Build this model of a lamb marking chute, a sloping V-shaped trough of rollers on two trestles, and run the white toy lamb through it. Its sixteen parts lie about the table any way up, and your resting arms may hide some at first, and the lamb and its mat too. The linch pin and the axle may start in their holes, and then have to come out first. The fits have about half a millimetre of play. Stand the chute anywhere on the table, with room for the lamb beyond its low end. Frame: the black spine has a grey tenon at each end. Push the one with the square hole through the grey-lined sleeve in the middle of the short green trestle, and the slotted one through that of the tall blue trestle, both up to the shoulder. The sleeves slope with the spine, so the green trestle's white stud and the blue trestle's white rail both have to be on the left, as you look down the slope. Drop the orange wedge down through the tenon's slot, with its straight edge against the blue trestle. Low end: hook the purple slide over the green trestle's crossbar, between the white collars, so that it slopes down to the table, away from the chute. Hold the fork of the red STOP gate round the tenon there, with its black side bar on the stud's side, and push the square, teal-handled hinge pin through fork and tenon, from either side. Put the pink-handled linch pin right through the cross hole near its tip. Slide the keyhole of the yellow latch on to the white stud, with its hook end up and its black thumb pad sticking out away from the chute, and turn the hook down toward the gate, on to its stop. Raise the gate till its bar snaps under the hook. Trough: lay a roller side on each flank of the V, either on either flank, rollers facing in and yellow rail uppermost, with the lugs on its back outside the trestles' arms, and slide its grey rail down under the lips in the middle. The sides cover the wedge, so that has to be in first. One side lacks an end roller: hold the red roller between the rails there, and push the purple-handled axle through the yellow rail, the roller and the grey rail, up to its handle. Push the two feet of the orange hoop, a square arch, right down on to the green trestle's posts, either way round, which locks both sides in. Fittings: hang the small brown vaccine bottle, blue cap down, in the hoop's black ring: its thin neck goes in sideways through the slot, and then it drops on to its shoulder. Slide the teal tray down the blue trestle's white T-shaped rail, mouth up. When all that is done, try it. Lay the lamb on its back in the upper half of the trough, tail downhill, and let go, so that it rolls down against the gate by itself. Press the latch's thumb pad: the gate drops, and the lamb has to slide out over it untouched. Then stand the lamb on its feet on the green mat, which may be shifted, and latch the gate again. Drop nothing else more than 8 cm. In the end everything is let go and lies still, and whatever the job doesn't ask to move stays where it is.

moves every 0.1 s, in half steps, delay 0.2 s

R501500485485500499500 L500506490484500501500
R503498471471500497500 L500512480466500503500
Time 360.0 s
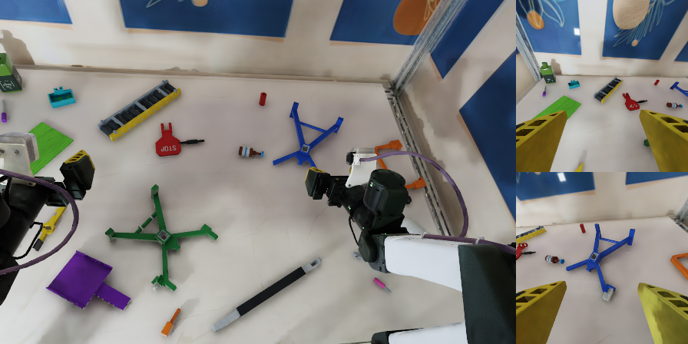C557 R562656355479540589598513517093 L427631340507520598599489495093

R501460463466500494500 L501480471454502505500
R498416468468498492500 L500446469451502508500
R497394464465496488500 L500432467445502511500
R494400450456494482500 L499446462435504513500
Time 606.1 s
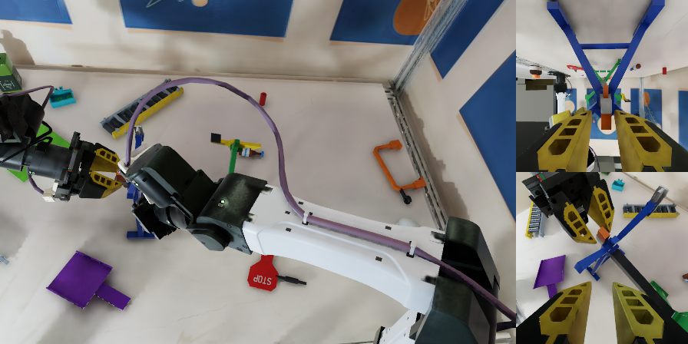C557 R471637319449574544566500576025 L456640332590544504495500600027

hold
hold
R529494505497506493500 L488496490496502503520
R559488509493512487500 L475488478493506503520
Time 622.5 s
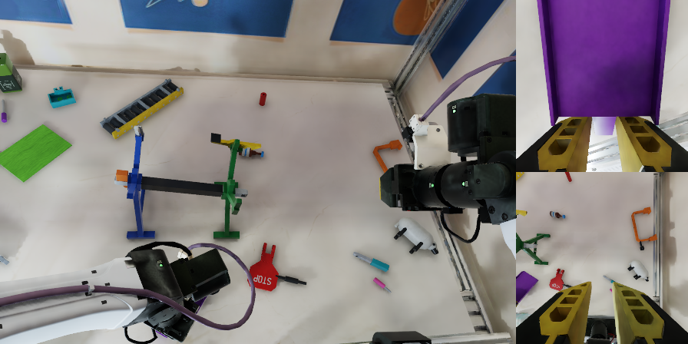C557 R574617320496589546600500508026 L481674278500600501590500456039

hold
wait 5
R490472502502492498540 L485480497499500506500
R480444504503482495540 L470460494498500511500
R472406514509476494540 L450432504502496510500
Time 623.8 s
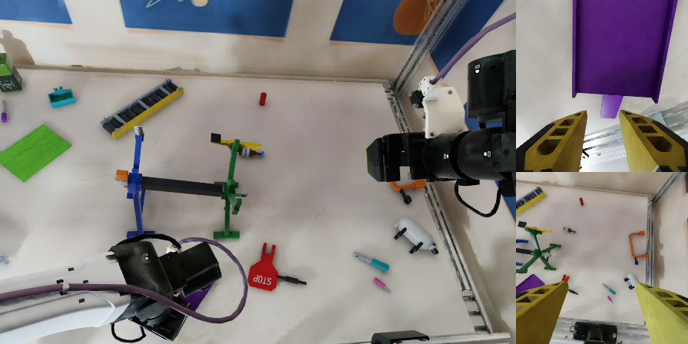C557 R569597328493581558598496519092 L474664280499600503592501462040

R410410509524434485500 L386400551525490503500
R393438496525424483500 L387402550525490503500
R388456491527422483500 L390404552527490503500
R385482484527420481500 L392404551527492501500
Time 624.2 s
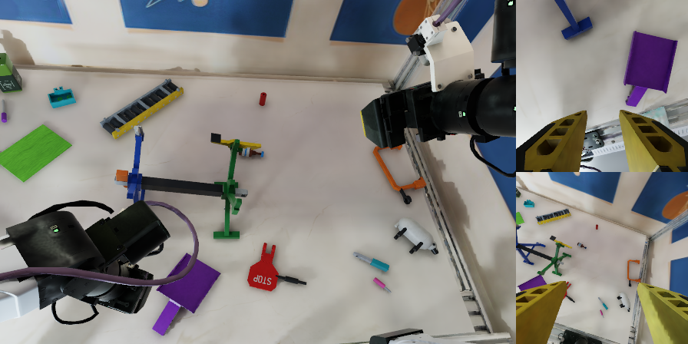C557 R557580333479572566588485544092 L458650289502599514597502474040

R379488485531418484500 L394406551529492501500
R379500483531418484500 L396404551528492499500
R379504474531418484500 L400404550530494498500
R382498470534416485500 L402402552530492496500
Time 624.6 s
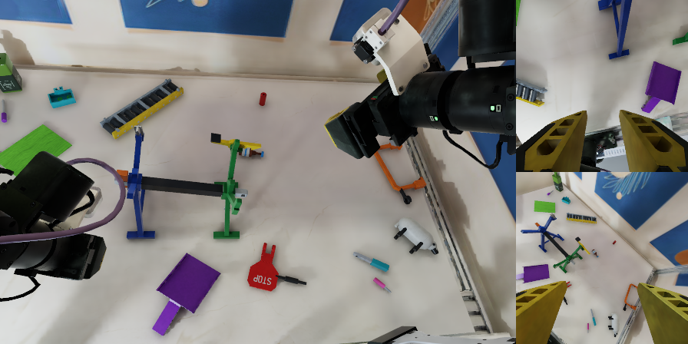C557 R537581331458569560558470575092 L438635299501596529599502490040

R381496466534416485500 L406402553532492496500
R384502467532416486500 L412406550530488496500
R380512468528416484500 L417414545526484499500
R380524470525416483500 L451442530518494499500
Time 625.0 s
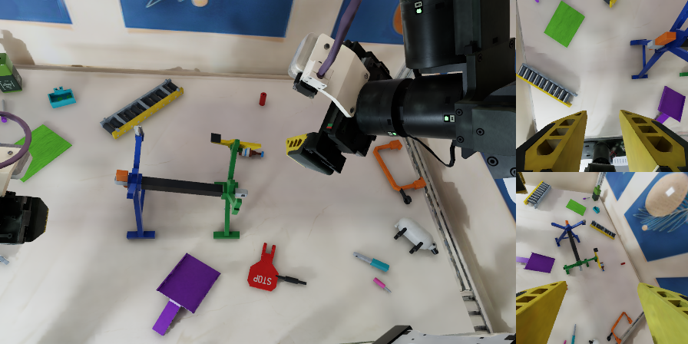C557 R522580326443565551526456586092 L422624306497592540600501504040

R382522468525414483500 L483464516512502500500
R385510463526414485500 L503476507508508500500
R388504460528412486500 L505476507508508500500
R397522451521412484500 L505476507508506500500
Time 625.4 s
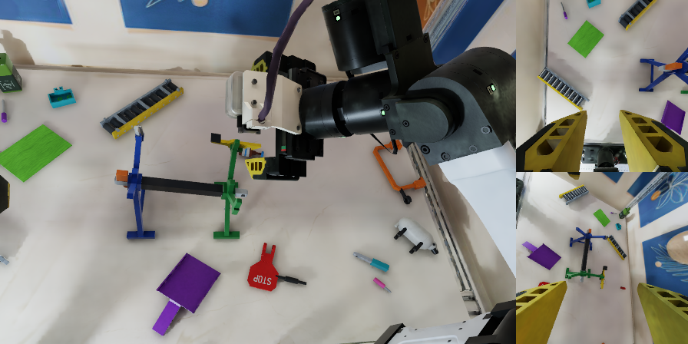C557 R504586324434568533486446583092 L415620309495590543599500510040

R407548443514414479500 L503476506509506502500
R425584437503420473500 L503480504508506500500
R440608432494426471500 L502488502504504501500
R464626432484440470500 L502490500
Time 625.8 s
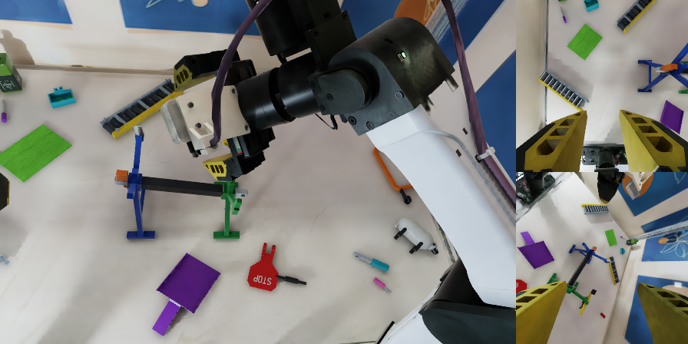C557 R487590321430570514452440564092 L416618310496589545600500508040

R479632435478450472500 L502492500
R499640433472462471500 L500496498
R508650435467470468500
R511628441470478473500
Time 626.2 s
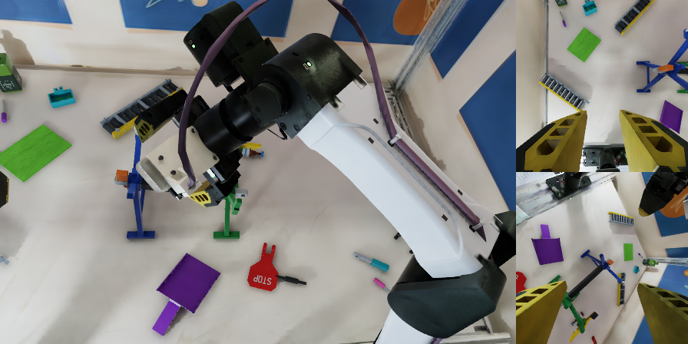C557 R482608315440580494430451552092 L416617310496588546600500507040

R509596453476484480500
R506578458479484486500
R506578458479484488500
R511604451474484481500
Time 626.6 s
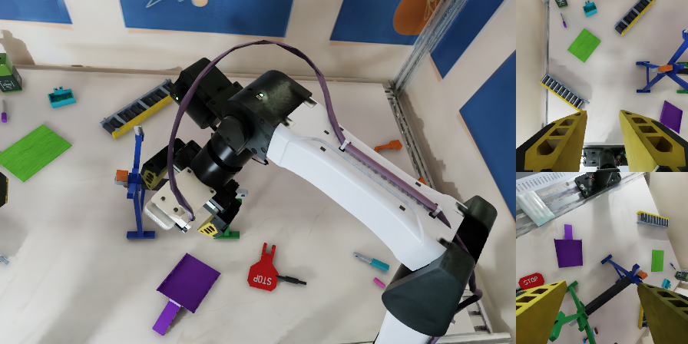C557 R484626310452586482421466551092 L416617310496588547600500507040

R516622444469484477500
R518622444469484475500
R518612444469484477500
R516594446472486481500
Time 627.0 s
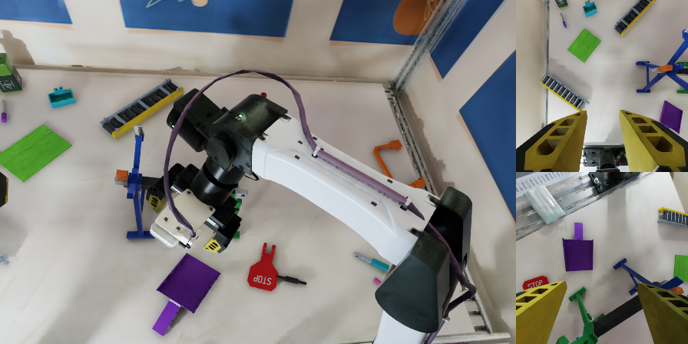C557 R486640306462588473416479549092 L416617310496588547600500507040

R516586446474488483500
R516576448475490485500
R515570450475492485500
R515562450477492486500
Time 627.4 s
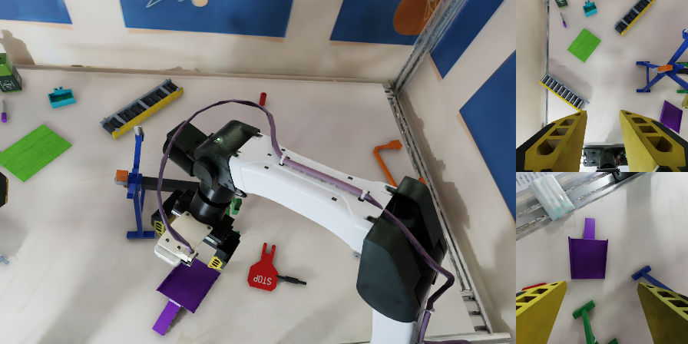C557 R487655302471589465412489546092 L416617310496588547600500507040

R516558446477494486500
R517540450477494488500
R514526459480496490500
R514516465482498491500
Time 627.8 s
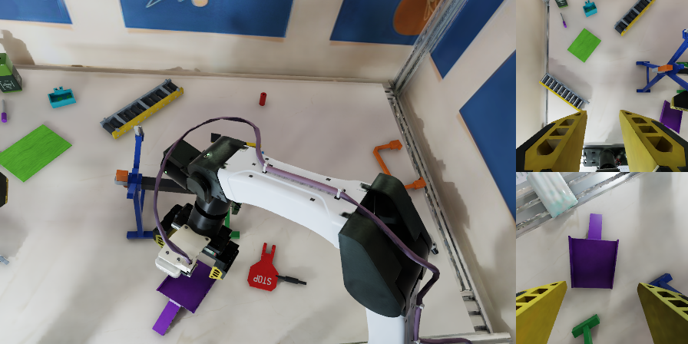C557 R488661300474589462411493545092 L416617310496588547600500507040

R516512464482498493500
R516510464482498493500
R518510464482498491500
R516508468484498493500
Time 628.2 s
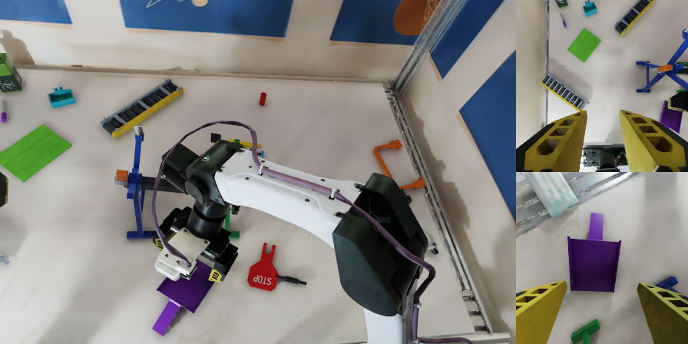C557 R487662299474589461411494545092 L416617310496588547600500507040

R515506473486498492500
R516504479490498492500
R512502488493498493500
R509500492
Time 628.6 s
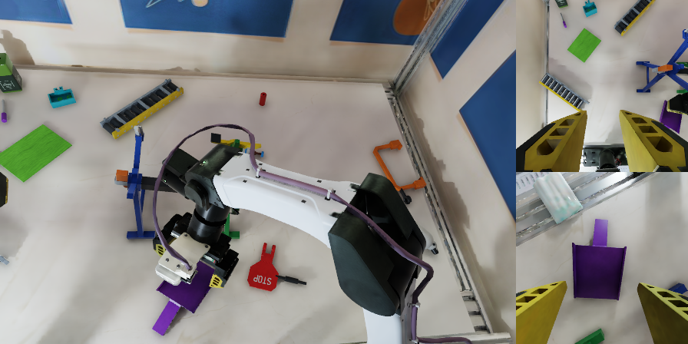C557 R488663296476587456410498544092 L416617310496588547600500507040

R506500497
hold
R499498504
R499498504
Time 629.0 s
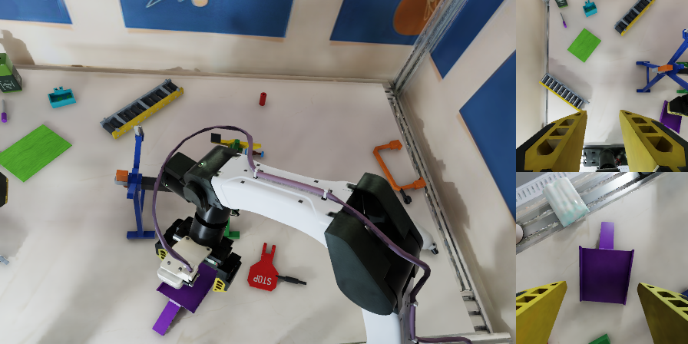C557 R490663295478586454410501544092 L416617310496588547600500507040

R497498505
R497498505
R497498505
R497498505
R497498505
R497498505
R490512500503506504500
R483524497503510506500
R479532496503514506500
R479526496503512506500
R477520498505510507500
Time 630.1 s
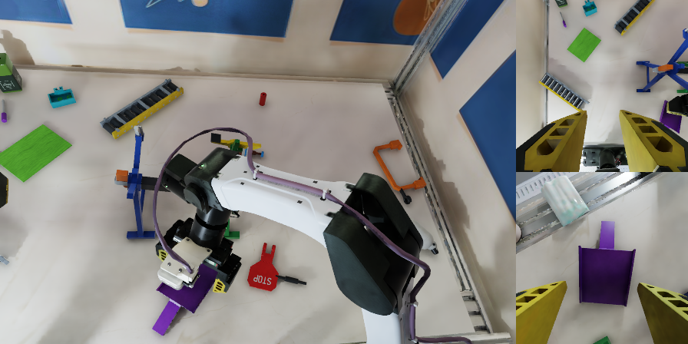C557 R490666294478586454411501545092 L416617310496588547600500507040

R481518498503508506500
R485518497503506504500
R487516494503506504500
R488520492
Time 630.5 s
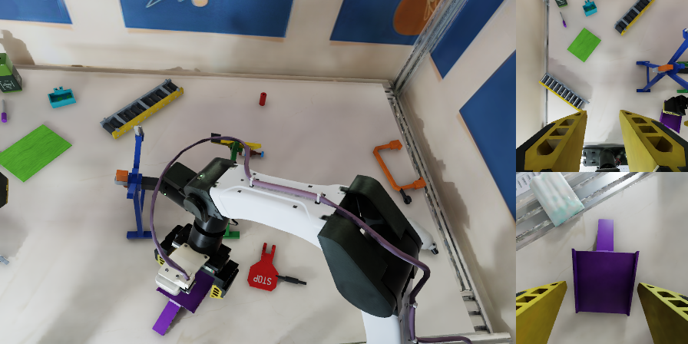C557 R488668293477586455412500547092 L416617310496588547600500507040

R490522492
R491520494500504502500
R491518494
R493516495
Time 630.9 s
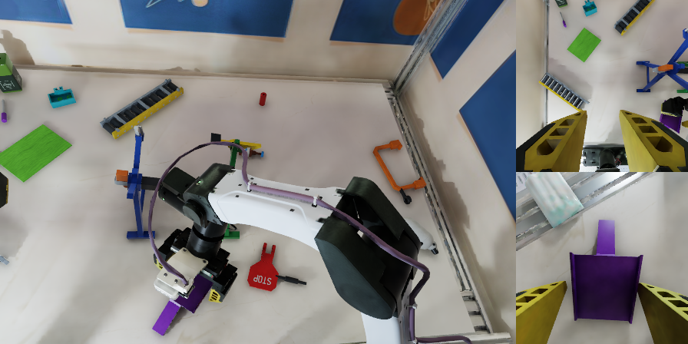C557 R488670292477586455412500547092 L416617310496588547600500507040

R493516495
R493514497
R493512497
R493512497
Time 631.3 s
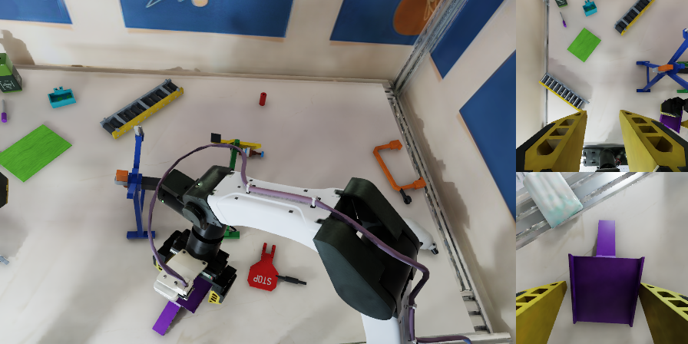C557 R488670292477586456411500546092 L416617310496588547600500507040

R493512497
R494508499
R494506501
R496502501
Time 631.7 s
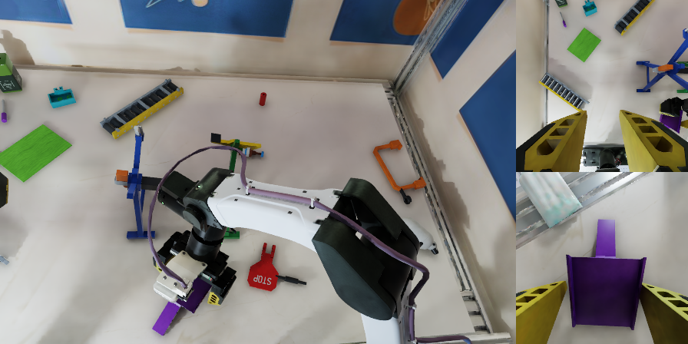C557 R487672291476586456412500547092 L416617310496588547600500507040

hold
hold
hold
R502500500500500500478
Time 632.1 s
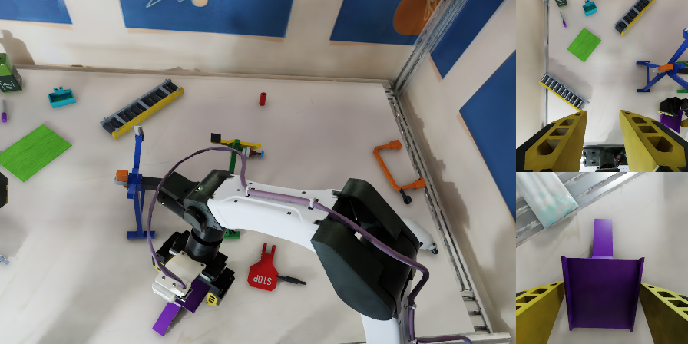C557 R487672292475586456413499548092 L416617310496588547600500507040

R502500500500500500478
R500500500500500500488
R500498500500500500489
R500498500500500500489
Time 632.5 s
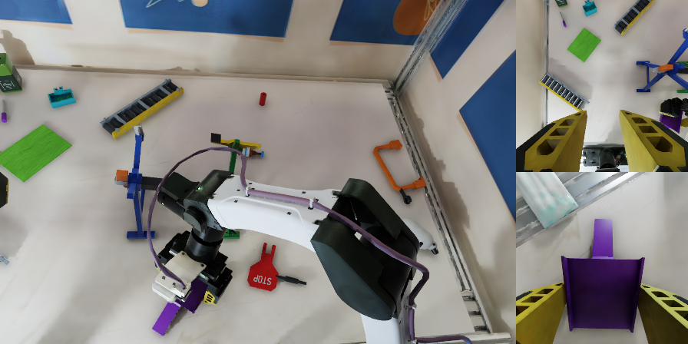C557 R487672292475586456413499549082 L416617310496588547600500507040

R502500500500500500489
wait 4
R500480502
R498460502502502500490
R474428515512504512490
R450394528523506526490
R432358536534506538490
R443372533531506535490
R436364539534508540490
R446378537532508537490
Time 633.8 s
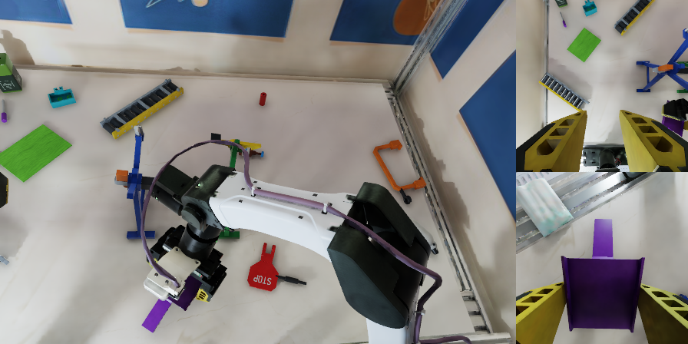C557 R481661293466586463414487549082 L416617310496588547600500507040

R446374537532506539490
R450372534532508539490
R452372536530510539490
R461350552529518543490
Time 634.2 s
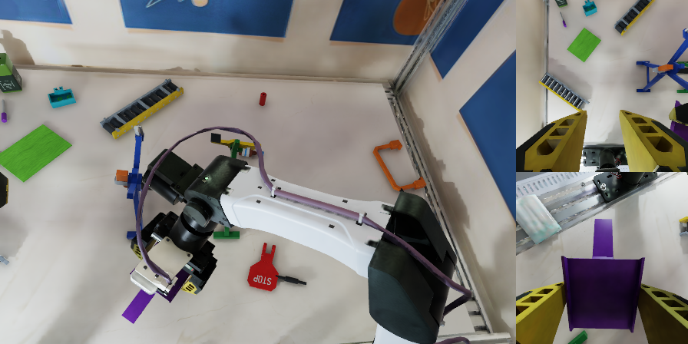C557 R476650294455584470417474550082 L416617310496588547600500507040

R469328569530526549490
R474348564527524544490
R499356582522532541490
R523368595515540536490
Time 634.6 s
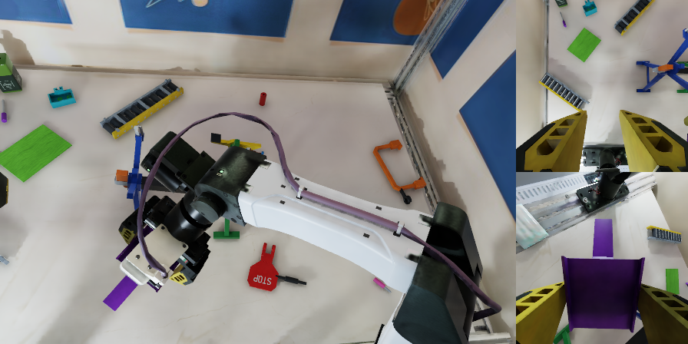C557 R473636298442579479425459553082 L416617310496588547600500507040

R543388606510544531490
R552402598507544525490
R550422580504538522490
R552444567499534516490
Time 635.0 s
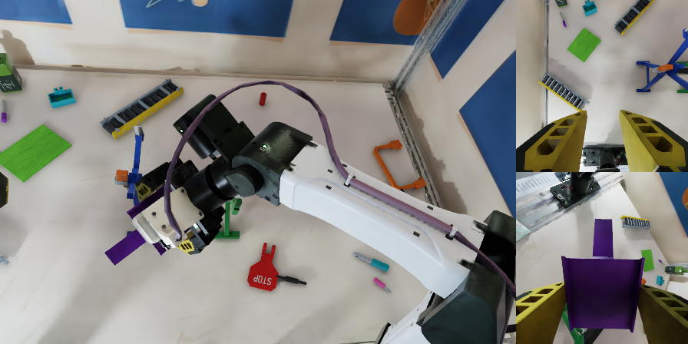C557 R480626311433574493441453566082 L416617310496588547600500507040

R558456566497534515490
R557458564499532515490
R563458561499534515490
R564458559499534515490
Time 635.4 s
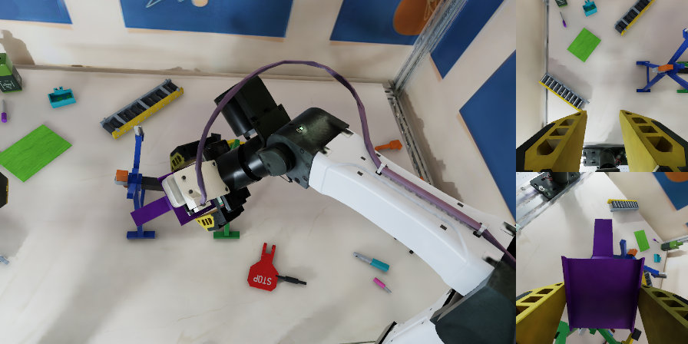C557 R489626321432573500454458578082 L416617310496588547600500507040

R562458557499532515490
R564462555498532513490
R567464552496532513490
R566468546498532511490
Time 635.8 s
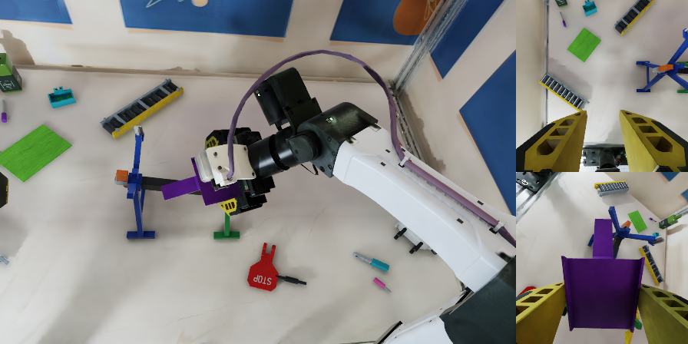C557 R500627329432573506469464588082 L416617310496588547600500507040

R577472548498534509490
R582480547497536507490
R580484544499534504490
R586490543496536503490
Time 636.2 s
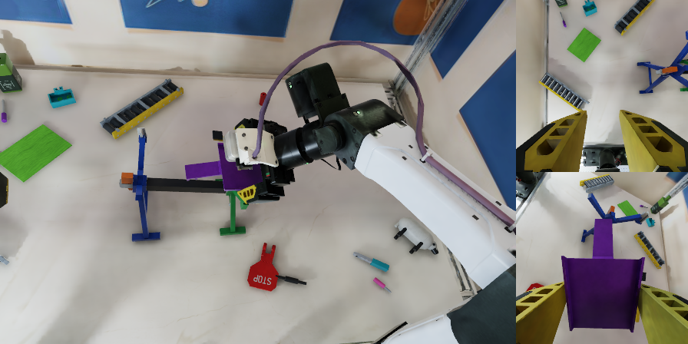C557 R510626334430570511485470594082 L416617310496588547600500507040

R585486539495536505490
R573476531499532506490
R574476524498532509490
R575476520498532511490
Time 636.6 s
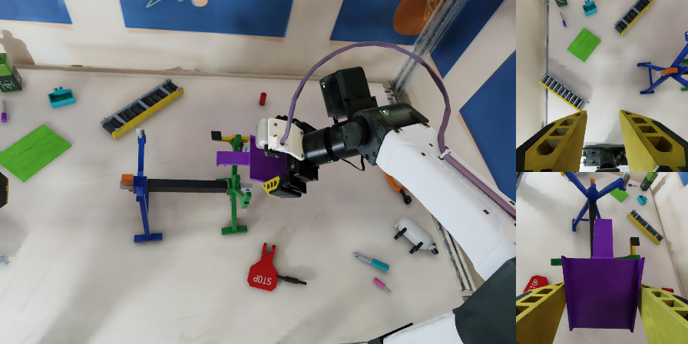C557 R524631340433572518503478598082 L416617310496588547600500507040

R569476517498528511490
R571484521500526510490
R569492517500522510490
R568498515500522510490
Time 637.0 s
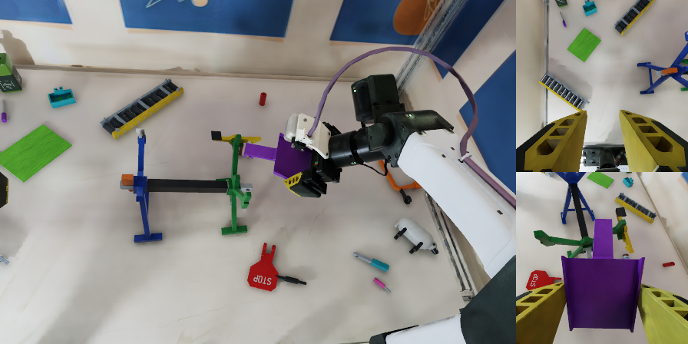C557 R535634343435572523519486597082 L416617310496588547600500507040

R556516514501514506490
R539532511501504506490
R531548510501496504490
R521536516505494503490
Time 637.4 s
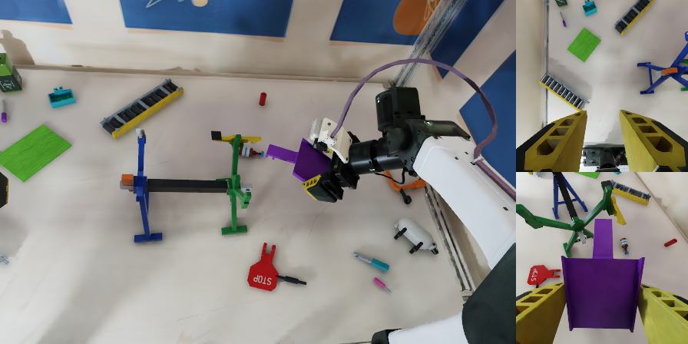C557 R545640342435572524529495595082 L416617310496588547600500507040

R507530515510488500490
R490522514514482499490
R479536508516474499490
R474554503514468499490
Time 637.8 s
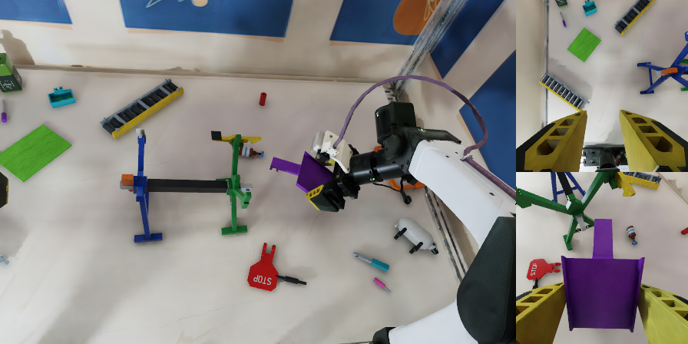C557 R546649342434573518526500596082 L416617310496588547600500507040

R464564493510464500490
R462558491508464500490
R464548493509468502490
R471530497511474502490
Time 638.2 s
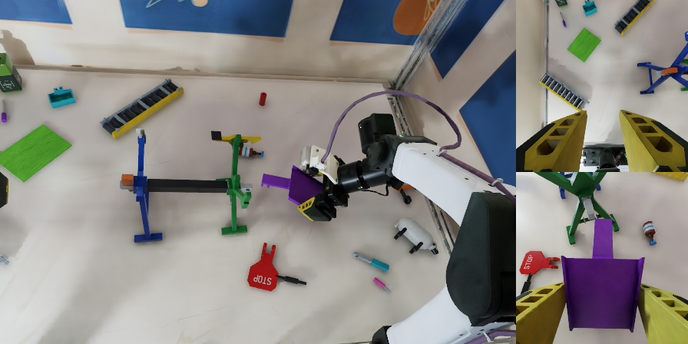C557 R542660338433574507513503599082 L416617310496588547600500507040

R476516505513480502490
R476506511513484502490
R471500510513486502490
R469498510511488502490
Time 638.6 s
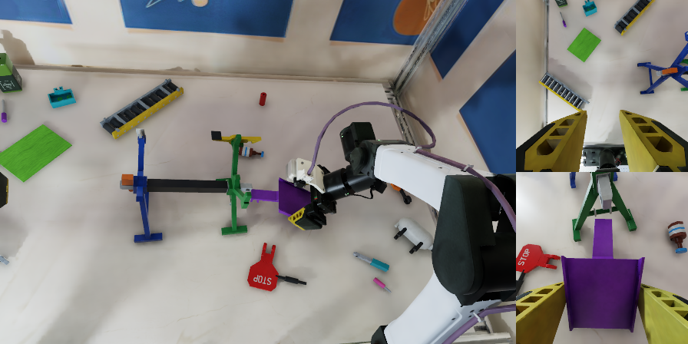C557 R537666336432574499503504600082 L416617310496588547600500507040

R472494512511490502490
R476494513511494502490
R480492514511494502490
R480492514509496502490
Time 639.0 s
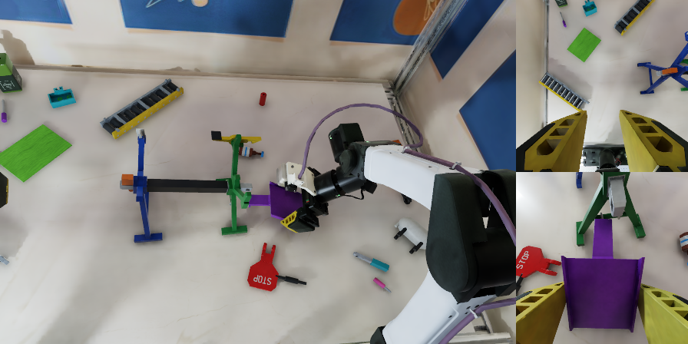C557 R534666335432574497498503600082 L416617310496588547600500507040

R480494512507498503490
R480494512507498503490
R486494513506498501490
R492496512
